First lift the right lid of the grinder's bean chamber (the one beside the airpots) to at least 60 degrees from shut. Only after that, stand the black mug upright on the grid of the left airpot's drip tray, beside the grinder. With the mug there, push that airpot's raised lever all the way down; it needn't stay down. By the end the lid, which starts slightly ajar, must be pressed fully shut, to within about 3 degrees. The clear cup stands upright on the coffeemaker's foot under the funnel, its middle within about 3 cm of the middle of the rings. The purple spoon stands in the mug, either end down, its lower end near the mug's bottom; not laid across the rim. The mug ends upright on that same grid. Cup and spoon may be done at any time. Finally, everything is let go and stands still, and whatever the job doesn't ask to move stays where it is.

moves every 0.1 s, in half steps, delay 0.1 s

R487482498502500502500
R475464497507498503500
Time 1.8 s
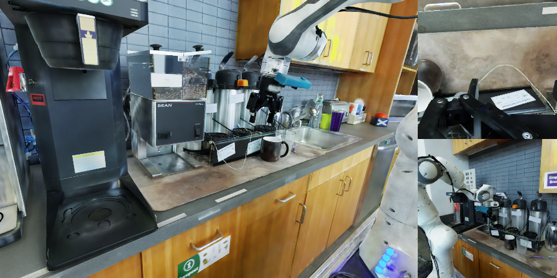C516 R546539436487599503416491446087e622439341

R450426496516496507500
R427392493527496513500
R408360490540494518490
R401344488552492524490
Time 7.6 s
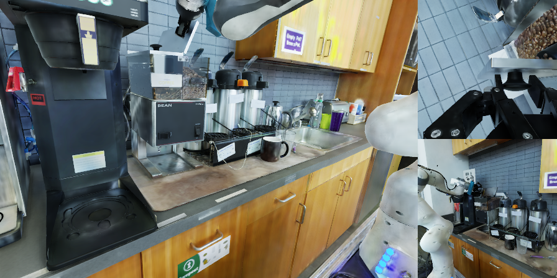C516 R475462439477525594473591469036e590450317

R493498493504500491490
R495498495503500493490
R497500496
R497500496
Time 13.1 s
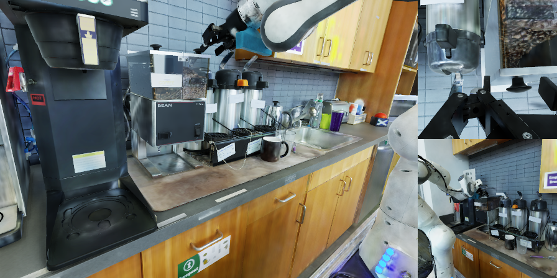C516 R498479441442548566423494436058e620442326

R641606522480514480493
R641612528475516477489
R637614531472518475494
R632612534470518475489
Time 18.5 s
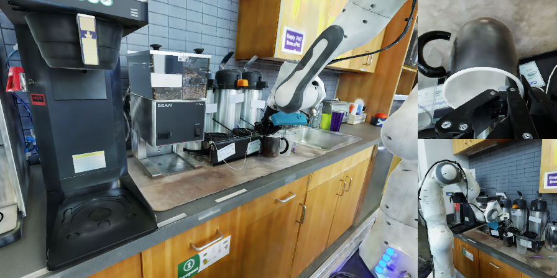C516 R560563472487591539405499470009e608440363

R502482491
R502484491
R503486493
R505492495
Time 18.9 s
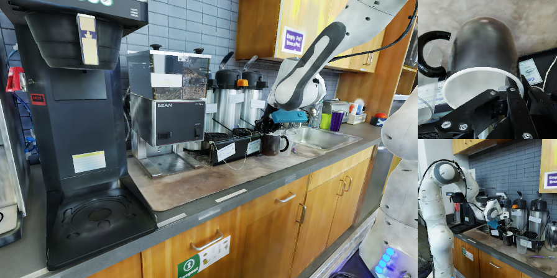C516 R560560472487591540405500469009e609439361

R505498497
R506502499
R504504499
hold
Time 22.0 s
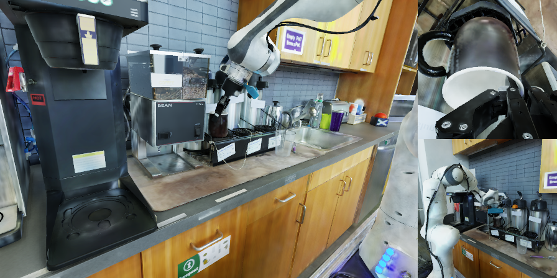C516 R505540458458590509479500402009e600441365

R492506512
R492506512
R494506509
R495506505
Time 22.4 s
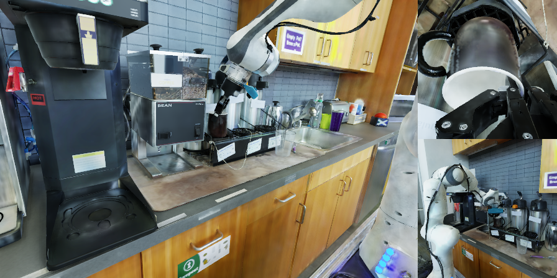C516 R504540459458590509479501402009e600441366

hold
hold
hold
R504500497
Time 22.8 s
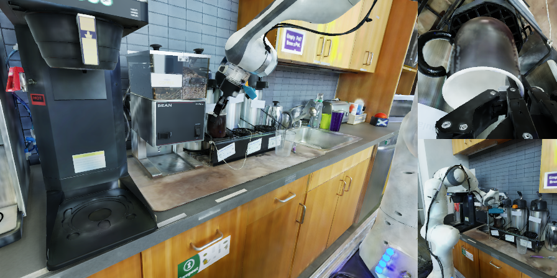C516 R503541460459590509479501402009e599442367

R504500497
R504500497
R504500497
R504500497
R504500497
R504500497
R504500497498500500521
R504500497498500500521
R501500496500500500520
R503502495500500498511
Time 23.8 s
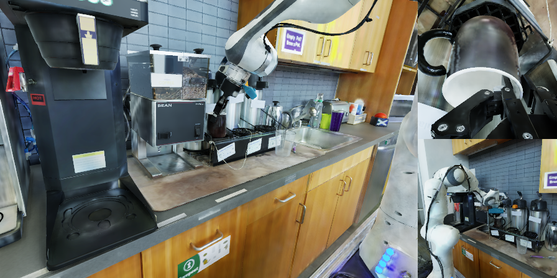C516 R503541460458590509479500402023e599442367

R511484494
R519466492
R533436491
R545414491500504498500
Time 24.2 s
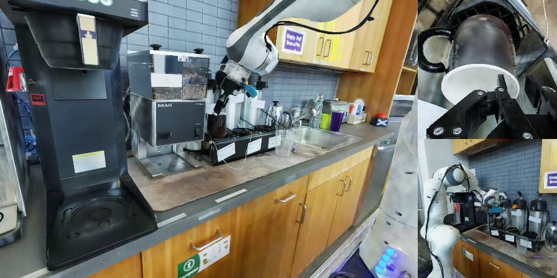C516 R504538459458590508480500402029e600441366

R545382499502510500500
R542358504504518499500
R524338519504528501489
R507328533505536503489
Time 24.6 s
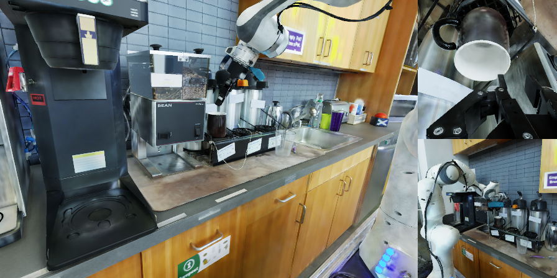C516 R508521459456589510477499403028e608439360

R488328553505542505484
R473334569507546505493
R460346586507548503489
R449354598507548503495
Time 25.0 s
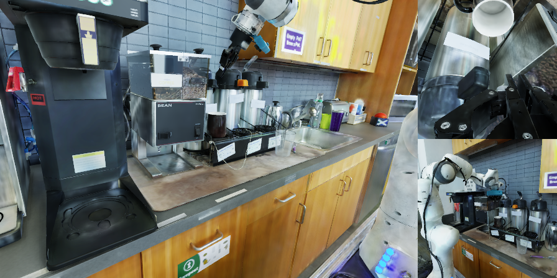C516 R507493464453586520460500408011e611439357

R434370618505548503500
R421384633505546503500
R418414635502540502500
R416440636502534500500
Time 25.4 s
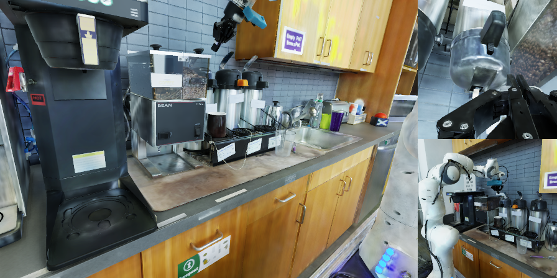C516 R500470475454583532443499418006e604440363

R424470626502528500495
R432488616504524497514
R446508597504520497500
R457518580504518497500
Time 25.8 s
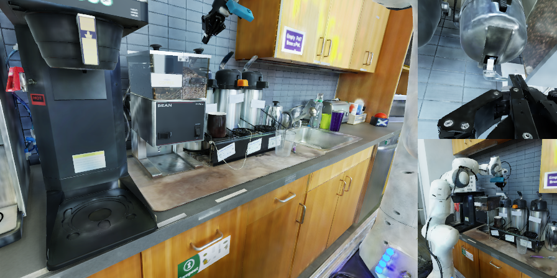C516 R491463488456582537435498424008e592445375

R477538556504514497493
R493554534502512498486
R504564520502510498488
R509572513504510497500
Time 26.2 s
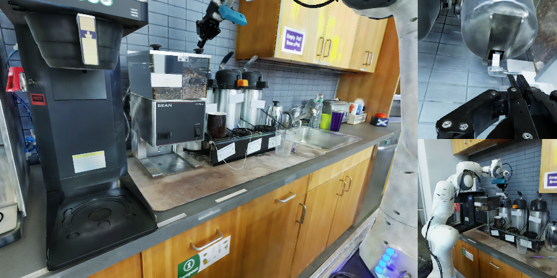C516 R487467494457582538432498427007e587449379

R513578505504508497500
R516578497504508497500
R516572491504506499500
R516568487504506499495
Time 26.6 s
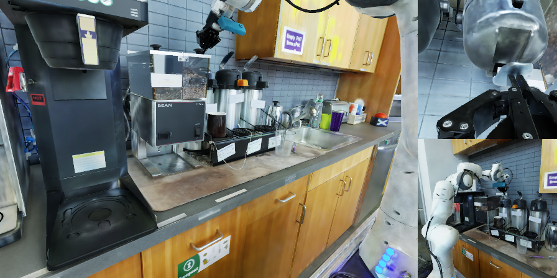C516 R487476495458582539431499428006e588448379

R513564485504504499514
R511560485
R508546488
R507532493504504497493
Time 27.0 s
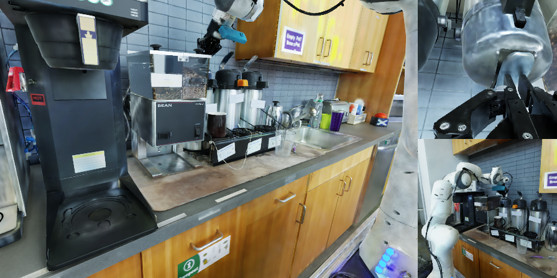C516 R488483494458582539431498428017e590446376

R505522495504504497486
R504516497504504497488
R502514498
R502514500
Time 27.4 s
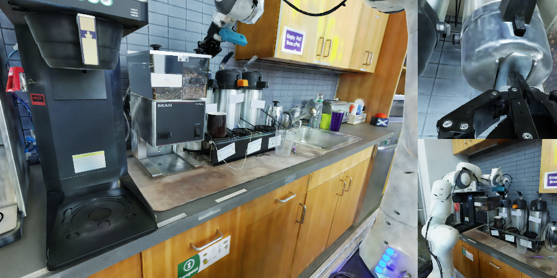C516 R489485493458582539431498428006e591446376

R502512500
R502512500
R502512500
R502512500
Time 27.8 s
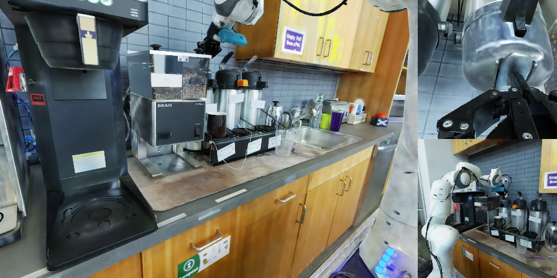C516 R489485493459581541430500429005e591446375

R502512500
R502512500
R502512500
R502512500
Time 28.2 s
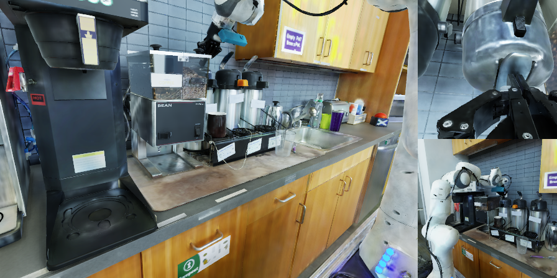C516 R489485493459581541429500429005e591446375

R502512500
R502512500
R502492500
R502474500
R502448500
R502422500
R499394504
R498376509
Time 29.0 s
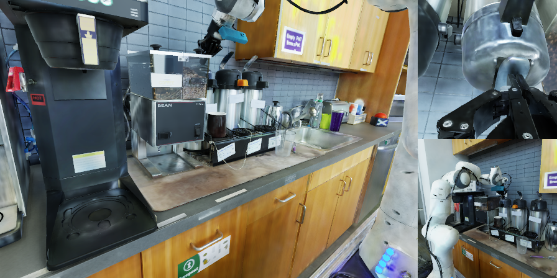C516 R490482492460582540429500429005e591446375

R502390510
R505410513500504502495
R521446514500508500514
R537472513498510500500
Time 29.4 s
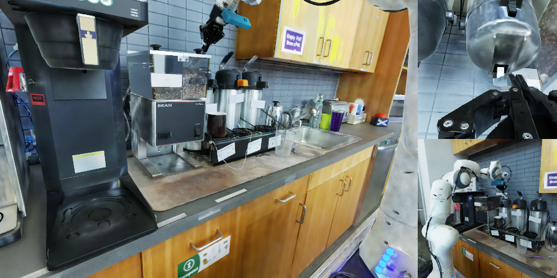C516 R492470491460583540429499430004e592445375

R567500509496514501505
R592518502494516501495
R629538490494520501495
R652548483495524503500
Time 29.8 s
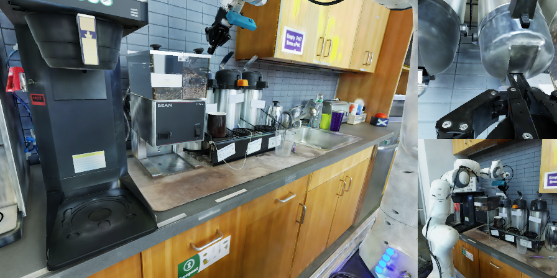C516 R500474493464585539424497435008e595444373

R669556478493530506508
R676560472491534506500
R678564472489538506508
R674564474487540507505
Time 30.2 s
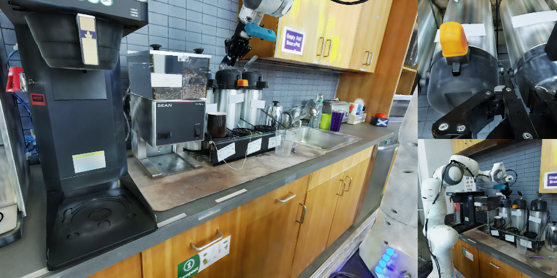C516 R524486492471587539415494448016e605440365

R669570486487544509508
R663574497487546509505
R655580509487546509507
R649586518487548507500
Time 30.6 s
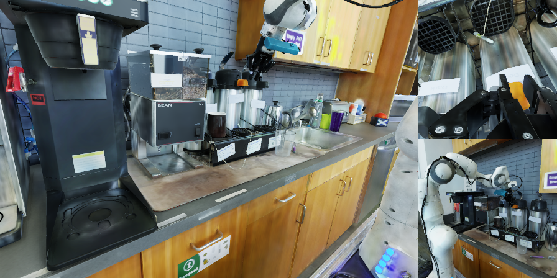C516 R549500489478591536405490469025e614439358

R643588528487548507507
R640590535487548507500
R637590543487546507500
R637592552489546504500
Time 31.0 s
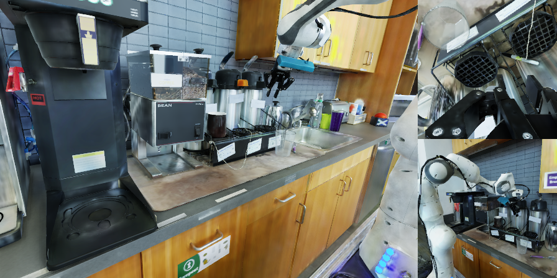C516 R572518490485594531401487494032e616439357

R634596556489544504500
R633598561489544506500
R631600561491540506500
R629600563491538506500
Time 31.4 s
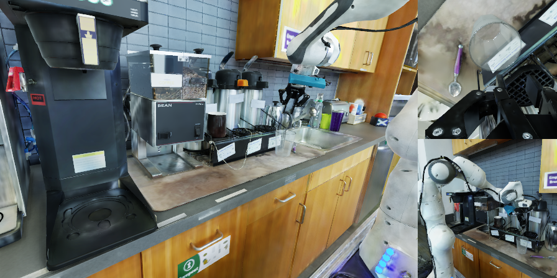C516 R593536493492596525402487516032e615440364

R617602564495532505500
R603602565497526505500
R574584564501516504500
R554566562503510504500
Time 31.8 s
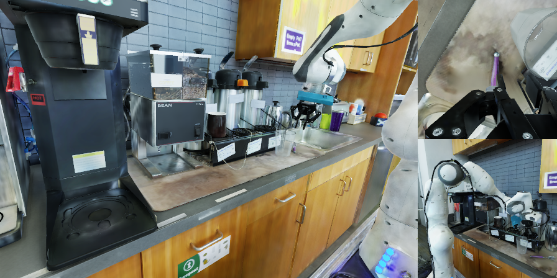C516 R611555495494598520407488534032e612442374

R529530559505504503500
R516500556507502503500
R507480554509500502500
R504470550509498502500
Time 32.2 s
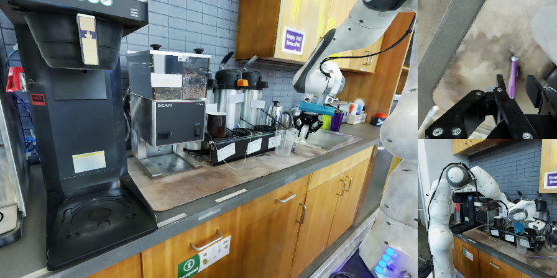C516 R616564497495598518408489538032e610445382

R504470548509498502500
R505472546509498502500
R506476540507498503500
R506484529
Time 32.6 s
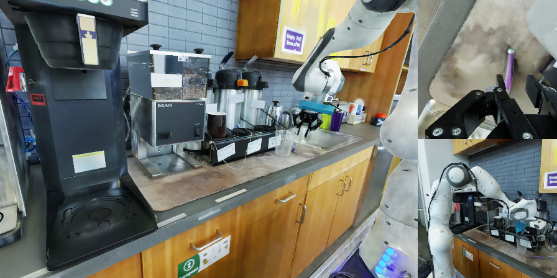C516 R616562500494598520408487537032e610445382

R501494516
R497500507
R496502499
R495500495
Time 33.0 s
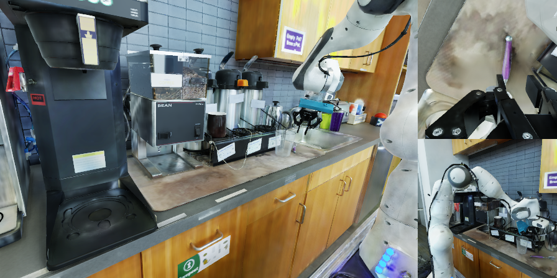C516 R617561504494597522408486536032e609446384

R496500493
R498498492
R501498494
R501496496
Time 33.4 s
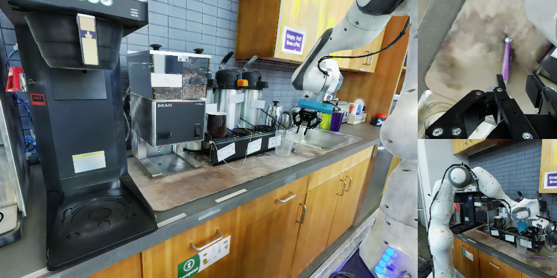C516 R616561503494598521408486536032e609446384

R499496496
R497496496
R497496496
R501516504503500504500
R504536511504500507500
R500572518507500515500
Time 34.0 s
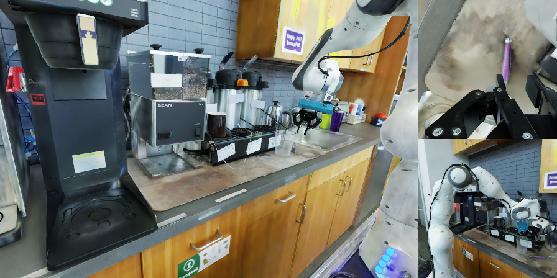C516 R616561503492597521408485536032e609446385

R499606523510498520500
R497614525509500516500
R499610525508500509500
R501586522
